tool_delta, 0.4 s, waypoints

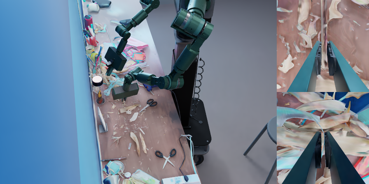R -199 1520 1773, -43 88 -20, -59 -10 80, 6. L -94 1555 1570, -13 91 39, 95 0 32, 11. Base. Camera 1577, 0 69 72, 100 0 0

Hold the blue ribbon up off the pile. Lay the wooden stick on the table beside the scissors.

R500500500501500499494 L501502497501500500489 B500500500
